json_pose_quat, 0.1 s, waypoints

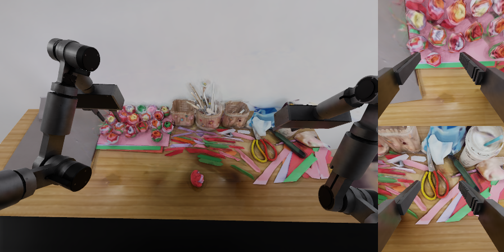R 544 -333 167, 43 0 -90, 0 -100 0, 57. L 601 302 138, 19 -1 -98, -3 -100 1, 57. Base. Head 0 50. Camera 143 0 653, 64 0 -77, 2 -100 1
{"right": {"position": [0.544, -0.333, 0.167], "rotation": [0.000, -0.976, 0.001, -0.219], "gripper": 0.057}, "left": {"position": [0.601, 0.302, 0.138], "rotation": [0.004, 0.996, -0.015, 0.093], "gripper": 0.057}, "base": [0.000, 0.000, 0.000], "head": [0.000, 0.871]}

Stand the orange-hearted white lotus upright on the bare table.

{"right": {"position": [0.544, -0.334, 0.167], "rotation": [-0.001, -0.976, 0.003, -0.220]}, "left": {"position": [0.579, 0.310, 0.108], "rotation": [0.003, 0.994, -0.008, 0.107], "gripper": 0.056}, "head": [0.000, 0.868]}
